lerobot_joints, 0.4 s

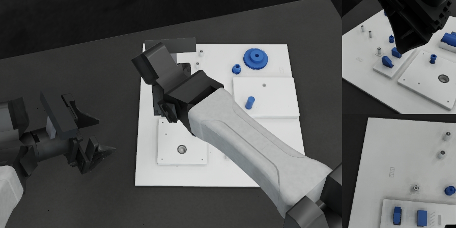R joints 22 127 110 -40 20 28, 505 -85 89, 61 -12 -78, -19 -98 0, 28. L joints -6 120 87 -18 58 45, 471 76 90, 25 -88 -41, -96 -28 1, 73. Camera 169 6 763, 42 -11 -90, -27 -96 -1
{"right_j1.pos": 22.3, "right_j2.pos": 126.8, "right_j3.pos": 110.0, "right_j4.pos": -39.6, "right_j5.pos": 20.0, "right_j6.pos": 27.5, "right_grip.pos": 37, "left_j1.pos": -6.0, "left_j2.pos": 119.8, "left_j3.pos": 86.7, "left_j4.pos": -17.5, "left_j5.pos": 57.8, "left_j6.pos": 45.5, "left_grip.pos": 99}

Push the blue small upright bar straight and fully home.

{"right_j1.pos": 22.6, "right_j2.pos": 130.5, "right_j3.pos": 117.9, "right_j4.pos": -47.0, "right_j5.pos": 21.9, "right_j6.pos": 32.1, "right_grip.pos": 38, "left_j1.pos": -6.0, "left_j2.pos": 119.8, "left_j3.pos": 86.7, "left_j4.pos": -17.5, "left_j5.pos": 57.8, "left_j6.pos": 45.5, "left_grip.pos": 99}
